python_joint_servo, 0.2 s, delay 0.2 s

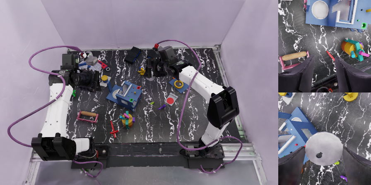R joints 30 101 85 -27 -10 21, 388 -27 186, 53 51 -68, 36 -86 -36, 66. L joints 1 72 79 -66 22 10, 264 248 244, 47 -38 -80, -34 -91 23, 35. Camera -178 29 962, 50 1 -87, -1 -100 -1
right.servo_j([0.528, 1.760, 1.479, -0.471, -0.180, 0.365])
right.gripper.move(0.066)
left.servo_j([0.015, 1.252, 1.371, -1.154, 0.387, 0.180])
left.gripper.move(0.035)

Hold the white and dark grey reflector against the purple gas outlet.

right.servo_j([0.560, 1.566, 1.173, -0.175, -0.325, 0.275])
right.gripper.move(0.026)
left.servo_j([-0.154, 1.440, 1.549, -1.237, 0.489, -0.029])
